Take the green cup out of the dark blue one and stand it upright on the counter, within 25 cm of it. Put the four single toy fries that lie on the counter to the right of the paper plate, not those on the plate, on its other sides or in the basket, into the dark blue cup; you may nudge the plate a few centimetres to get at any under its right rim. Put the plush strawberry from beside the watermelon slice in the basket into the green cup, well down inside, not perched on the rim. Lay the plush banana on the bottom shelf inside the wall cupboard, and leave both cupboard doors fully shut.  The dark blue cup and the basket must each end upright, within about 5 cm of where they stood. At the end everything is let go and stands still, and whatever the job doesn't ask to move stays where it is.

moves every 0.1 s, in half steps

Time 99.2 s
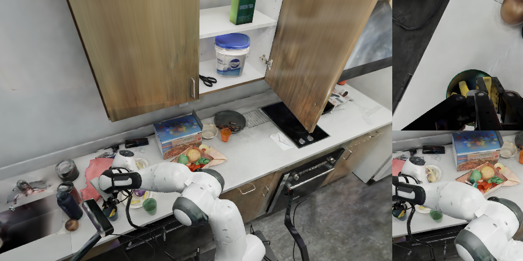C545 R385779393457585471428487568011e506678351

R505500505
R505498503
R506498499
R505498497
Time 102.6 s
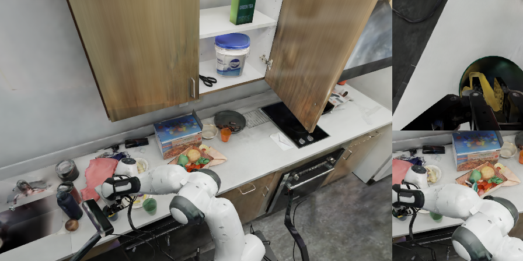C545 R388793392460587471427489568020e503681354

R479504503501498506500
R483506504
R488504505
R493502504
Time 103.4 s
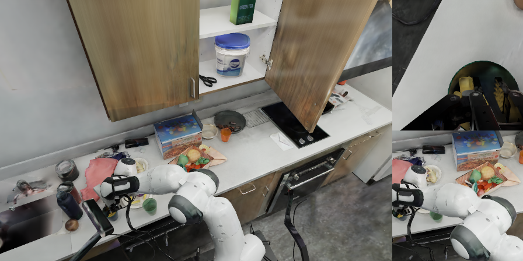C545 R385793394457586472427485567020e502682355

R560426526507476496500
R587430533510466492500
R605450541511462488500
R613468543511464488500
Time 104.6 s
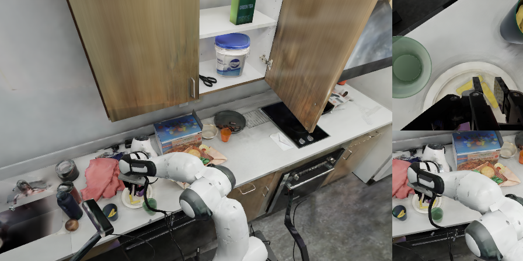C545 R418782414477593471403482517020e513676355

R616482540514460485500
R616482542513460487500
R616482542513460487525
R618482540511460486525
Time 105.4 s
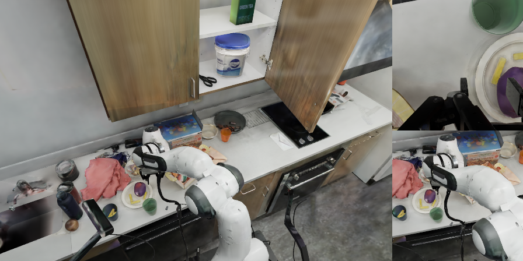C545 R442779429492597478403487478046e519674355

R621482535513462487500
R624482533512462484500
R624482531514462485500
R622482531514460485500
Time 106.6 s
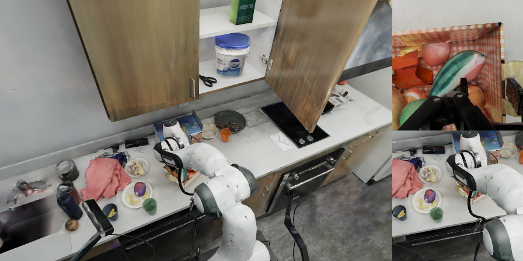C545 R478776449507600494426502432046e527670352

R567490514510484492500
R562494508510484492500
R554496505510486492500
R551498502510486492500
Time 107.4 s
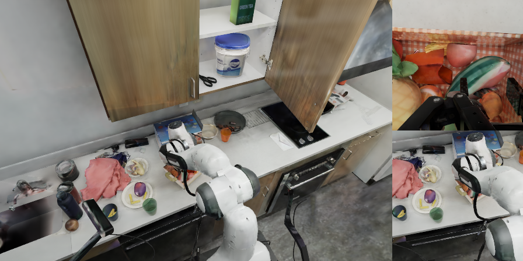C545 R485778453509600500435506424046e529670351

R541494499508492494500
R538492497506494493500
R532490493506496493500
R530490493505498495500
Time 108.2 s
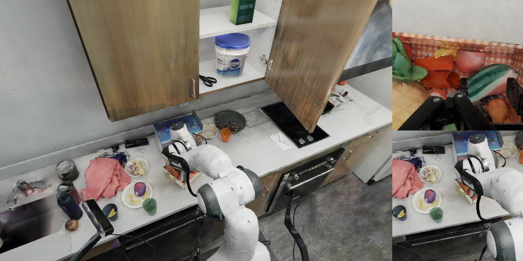C545 R490777453511599503439510422046e530669349

R509496496
hold
hold
R497504503
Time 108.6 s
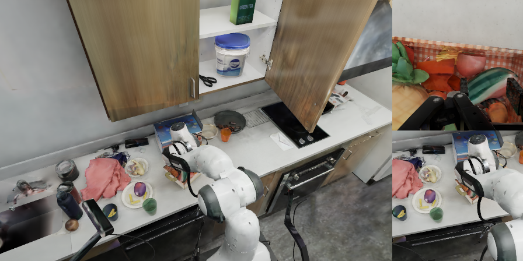C545 R491777452512599504439510421046e530668348

R497502503
R497502503
R497502503
R497502503
R497502503
R497502503
R497502503
R497502503
R497502503
R497502503
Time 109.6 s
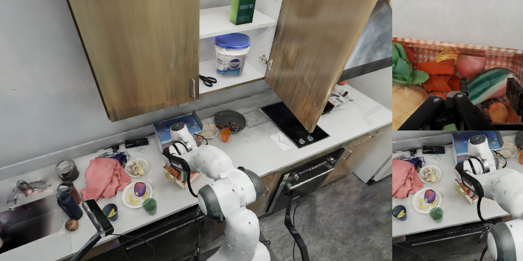C545 R491777452512599503438510422046e530668348

R497500503
R497500503
hold
hold
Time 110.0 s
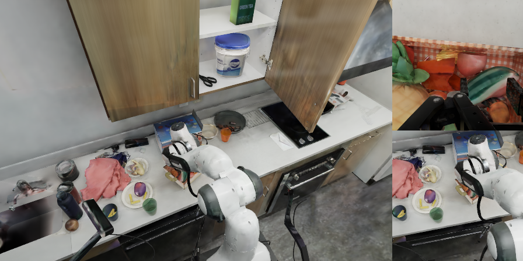C545 R491777453512599504438510422046e530669349

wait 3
R505524503500498500500
R511548507
R515570508
R519582507500496500500
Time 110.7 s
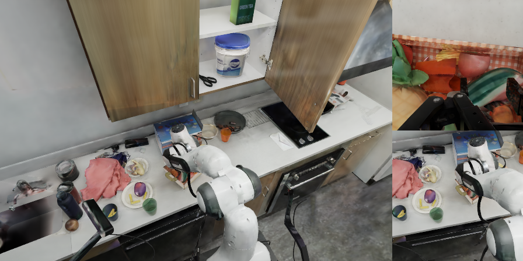C545 R491783454512599504439511421046e529670351

R518564502
R516554500
R515544499
R515540497
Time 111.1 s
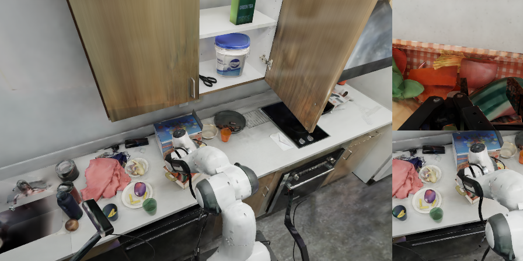C545 R492792455513599503440510421046e528672355

R513532497
R513528497
R513524497
R513522497
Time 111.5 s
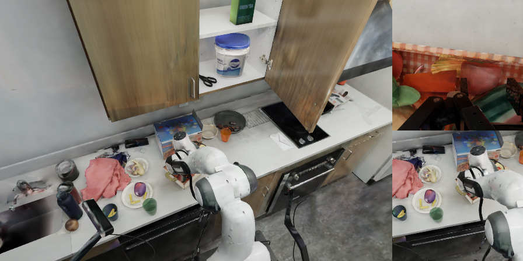C545 R493796455512599503440510421046e528673357

R513522497
R511522496
R512522495
R512520495
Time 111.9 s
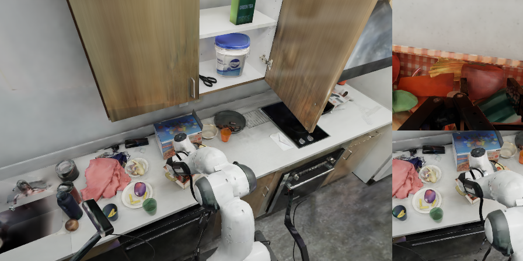C545 R493799455512599503440510420046e528674358

R512514495
R511508496
R509504496
R509502496
R509502496
R509502496
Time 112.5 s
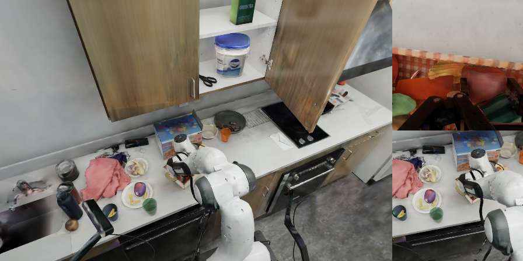C545 R493800455512599504440510420046e527674359

R510502494
R507500496
R505498495
R503494497
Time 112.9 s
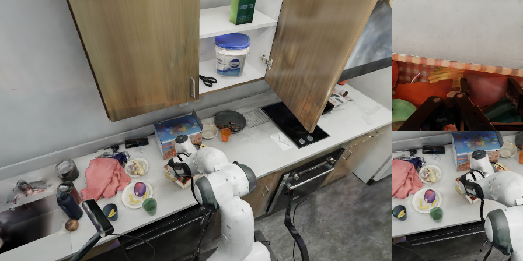C545 R494801455512599504440510421046e528674359

R501494496
R501494496
R501494496
R500496498
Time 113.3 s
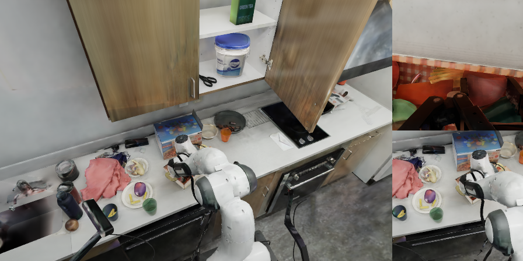C545 R494800455512599504440511421046e528674359

hold
hold
hold
hold
R500502500500500500460
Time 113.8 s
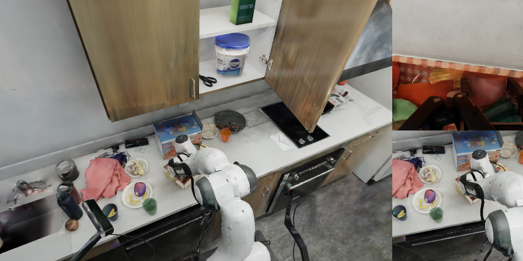C545 R494800455512599504440511421045e528673358

R500502500500500500460
R500502500500500500460
R500500500500500500466
R500500500500500500471
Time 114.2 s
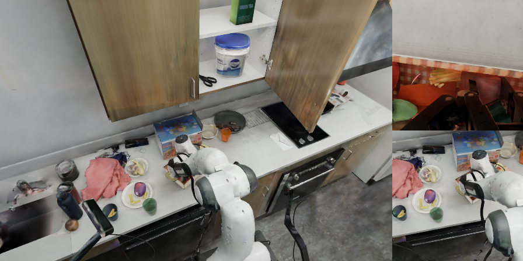C545 R495800454512599504440511421028e528673358

R500500500500500500471
R500500500500500500471
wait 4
R496454493
R491406488
R483364475
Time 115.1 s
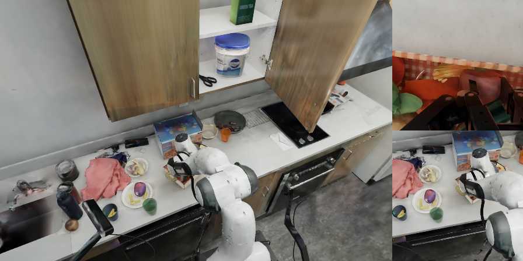C545 R494795455512599506440512421028e529672355

R476338463
R458350445
R440370430493502504490
R428416421491504504490
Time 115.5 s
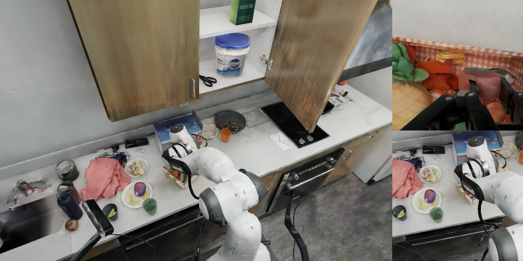C545 R491775450513599507440513421028e531667344

R422450422488506505490
R421482424488506505490
R423500424486506505490
R424510422487506503490
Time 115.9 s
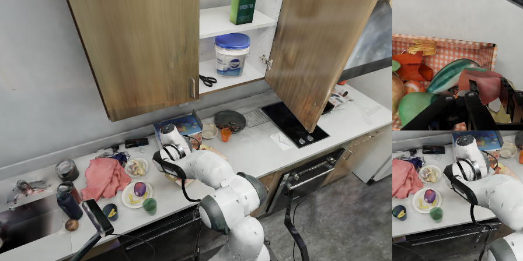C545 R479769439512599504438511422028e531665339

R424512421489506504490
R424510421489506504490
R425508419489506504490
R427506419489506504490
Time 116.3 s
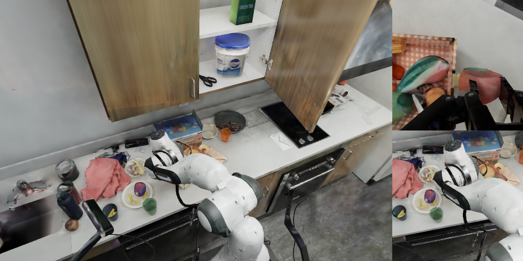C545 R468771430511599502437508423028e529665338

R427506419489506504490
R427506419489506504490
R427506419489506504490
R427508419489506504490
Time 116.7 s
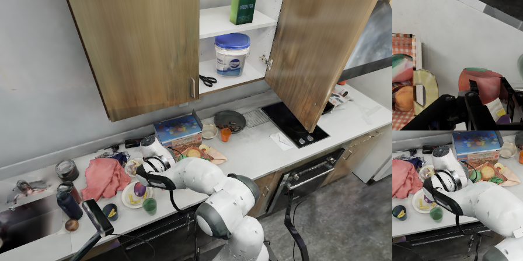C545 R457773420510600500435506424028e527665336

R427508419489506504490
R446506440489504502490
R451506445489504502490
R454508450489504502490
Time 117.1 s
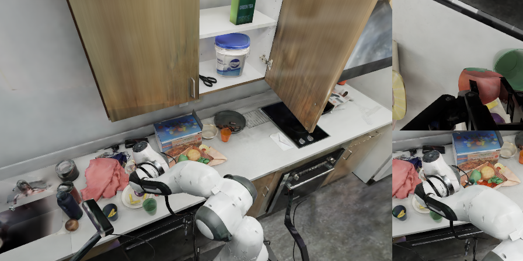C545 R450774412509600499434505425027e526665335

R452510450489504502490
R461510458489504502490
R462510462489504502490
R465510467489504502490
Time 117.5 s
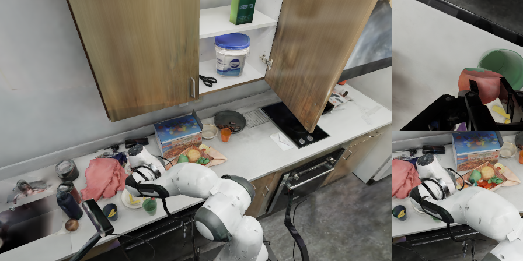C545 R446775408509600498433505426027e525665335

R466510469489504502490
R466510471489504504490
R466508471489502504490
R467508474491502504490
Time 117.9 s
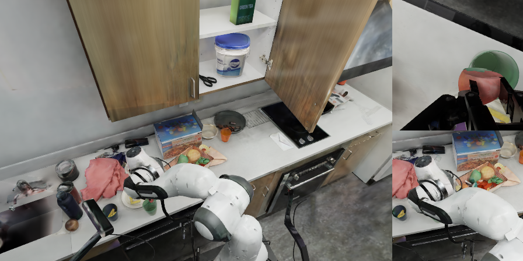C545 R444776405509600497432503427027e524666336

R465508475491502502490
R465508475491502502490
R470506481491502504490
R473504485491502504490
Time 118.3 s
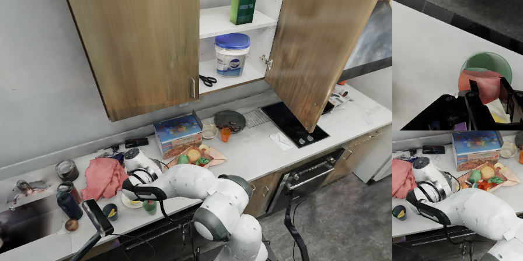C545 R443777403509600496432503427027e524666336

R476502490493502504490
R476500490493502503490
R475500492493502503490
R475500492493502503490
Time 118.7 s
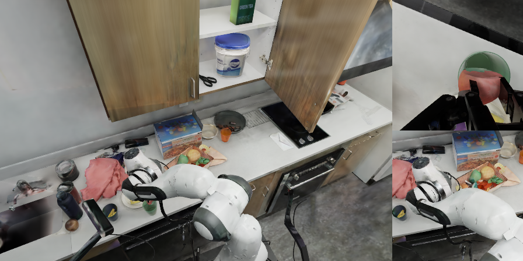C545 R442777403508600495432502427027e523666336

R479502493493502503490
R487502495
R495500497
hold
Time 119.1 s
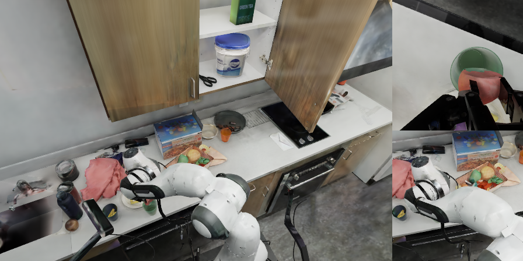C545 R439777402507600493431500428027e522667338

R503496497
R503496497
R503498497
R502498499
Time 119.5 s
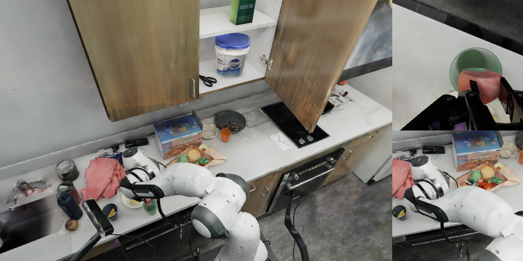C545 R439777402507599492431499428027e522667338

R504500499
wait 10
R508512500
R513524499
R510542500
R505554505
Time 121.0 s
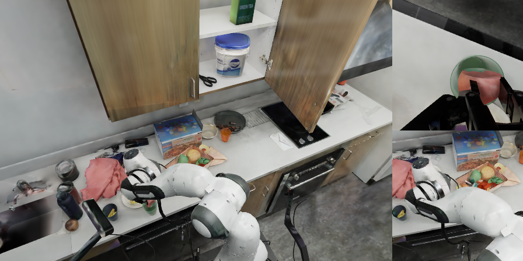C545 R441780400509599491431500428026e522667338

R498564508
R493570511
R490574514
R490574516
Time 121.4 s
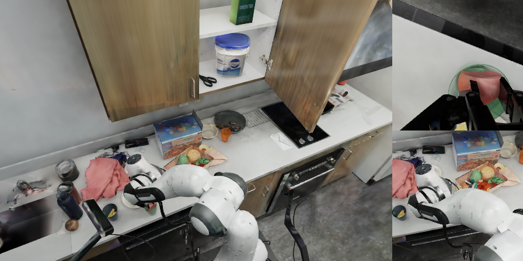C545 R442789399508599490431498428026e521668340

R490556518
R490536518506498501490
R490520518506498501517
R490512518508498502517
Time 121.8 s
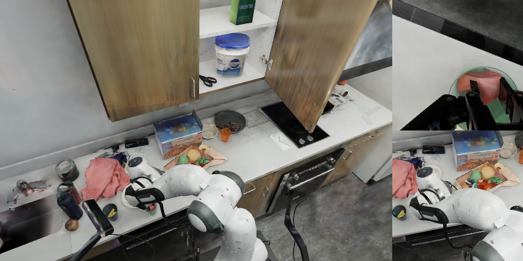C545 R442793399508599490431498428029e519669342

R492510519508498502517
R492510517506498501511
R493510513
R494508507
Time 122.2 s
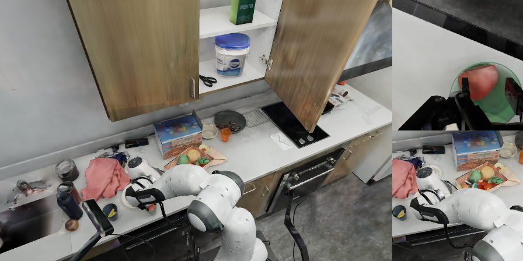C545 R441794401507599492432499427043e519669343

R497506505
R497502503
hold
hold
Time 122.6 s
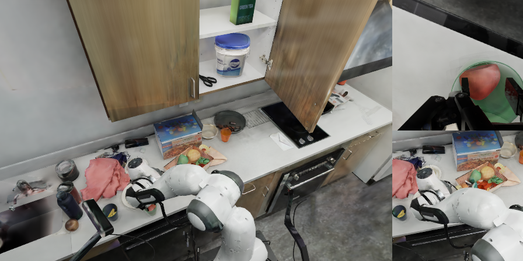C545 R441795402507599492432499427044e519669343

R498496501
hold
R491472520505502505500
R484446541510502509500
R477446562515502514500
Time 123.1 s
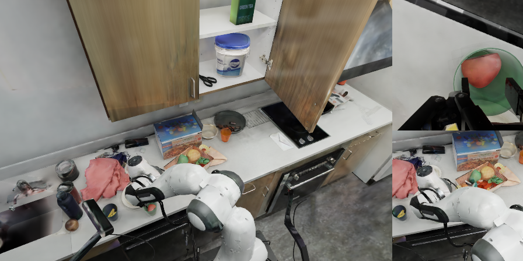C545 R438791405504600495431499428044e519669343

R476452576517502516500
R478470583517500516500
R478484585517500516500
R475494589517498516500
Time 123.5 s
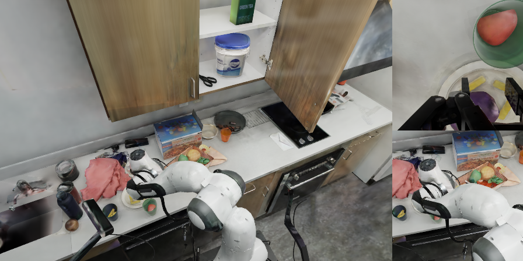C545 R435786416497600504429500429044e520669344

R472500592516498518500
R470502594516498518531
R469502596516498518531
R467502595518496519528
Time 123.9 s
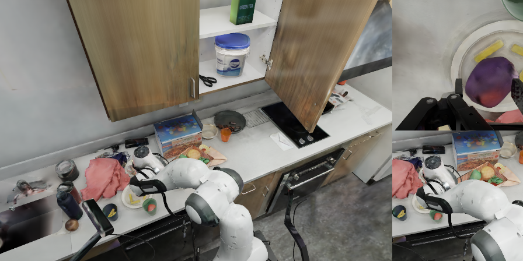C545 R430785431486598515428500431061e518672349

R467500595518496519518
R467500595517496516509
R469500596517496516500
R477502571512494511500
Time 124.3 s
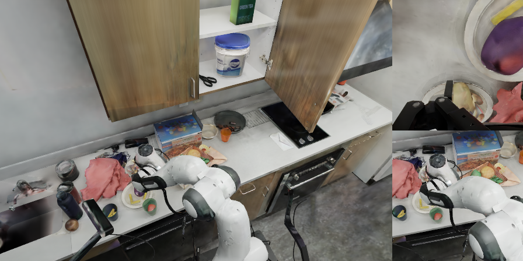C545 R425785444477595524427500432074e516675354

R479504565510494509500
R479502561508494508500
R479500561508494508500
R487500548507494506500
